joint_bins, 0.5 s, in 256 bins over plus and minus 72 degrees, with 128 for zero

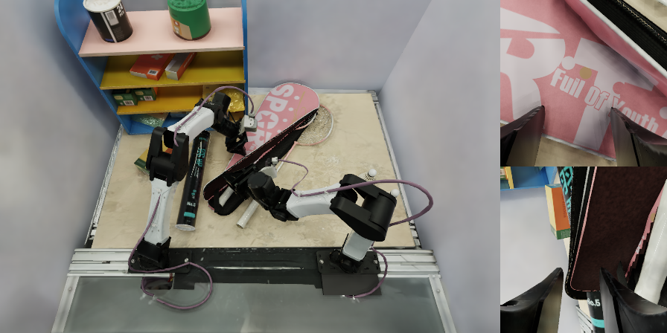R joints 60 98 41 33 20 90, 255 86 111, 73 56 -39, -22 -35 -91, 33. L joints -21 135 109 -48 47 64, 431 33 48, -8 -76 -65, -100 6 6, 60. Camera -166 10 954, 49 0 -87, 1 -100 0

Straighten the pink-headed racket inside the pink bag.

131 134 165 60 126 132 102 127 123 119 137 126 122 179
